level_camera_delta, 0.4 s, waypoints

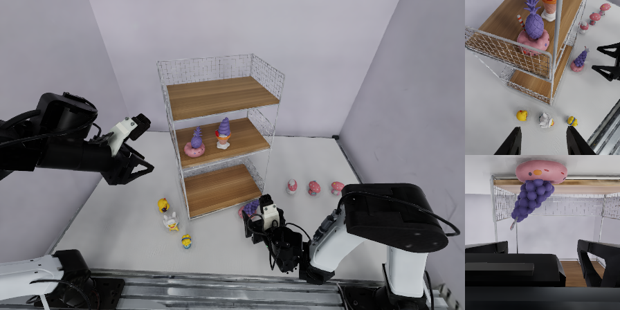R 90 574 385, -35 15 92, -93 0 -36, 80. L -204 350 360, 51 66 55, 70 4 -71, 41. Camera 672, 2 66 75, 100 -2 0

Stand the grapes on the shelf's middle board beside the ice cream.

R519527490497503499501 L500500500500500500501
